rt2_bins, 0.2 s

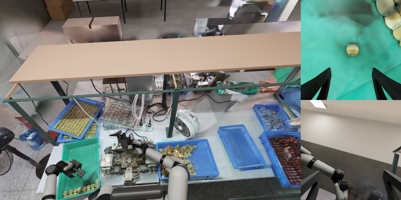R 342 185 389, -34 75 57, 93 19 30, 89. L 275 495 99, 0 -2 -100, -87 49 -1, 59. Camera -124 -57 1288, 67 -1 -74, -4 -100 -3

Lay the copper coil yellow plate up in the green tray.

0 128 128 128 128 128 128 1 127 128 126 127 129 128 85
